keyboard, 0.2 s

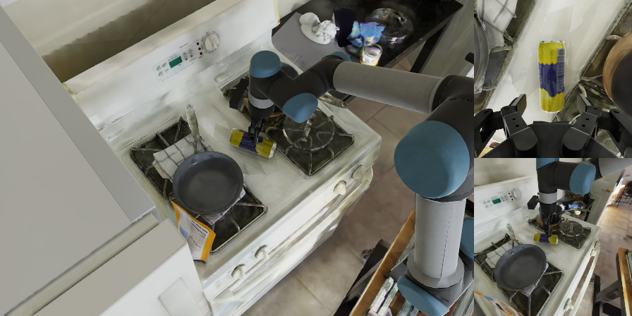R 70 1027 707, 0 100 0, 37 0 93, 76. Camera 1140, 0 86 51, 100 0 0

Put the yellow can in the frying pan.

> a9 f20 w2
